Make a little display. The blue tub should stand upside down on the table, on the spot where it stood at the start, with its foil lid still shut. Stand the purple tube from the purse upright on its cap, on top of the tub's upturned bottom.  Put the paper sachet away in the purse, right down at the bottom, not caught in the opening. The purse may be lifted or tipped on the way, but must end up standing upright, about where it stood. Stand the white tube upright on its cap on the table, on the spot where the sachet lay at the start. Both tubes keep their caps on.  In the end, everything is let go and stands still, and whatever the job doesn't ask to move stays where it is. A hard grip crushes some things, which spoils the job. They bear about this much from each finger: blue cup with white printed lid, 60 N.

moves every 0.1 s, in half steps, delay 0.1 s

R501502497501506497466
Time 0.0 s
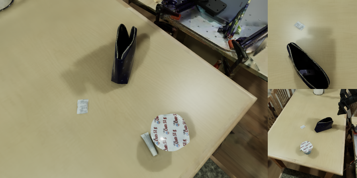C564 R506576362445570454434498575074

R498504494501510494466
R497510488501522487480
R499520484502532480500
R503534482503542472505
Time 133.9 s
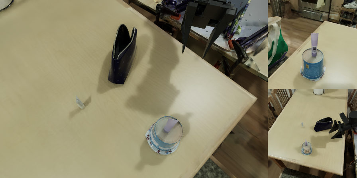C564 R536593319469533411405499532050

hold
hold
hold
hold
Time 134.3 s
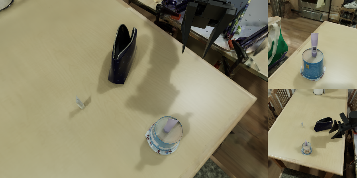C564 R536593319469533411405499532050

hold
hold
hold
hold
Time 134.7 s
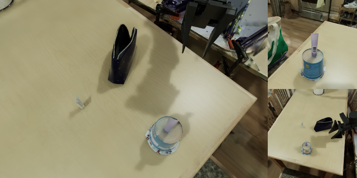C564 R536593319469533411405499532050

hold
hold
hold
hold
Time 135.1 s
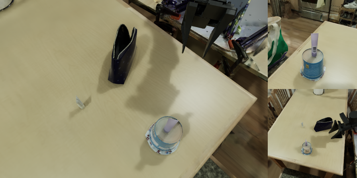C564 R536593319469533411405499532050

done
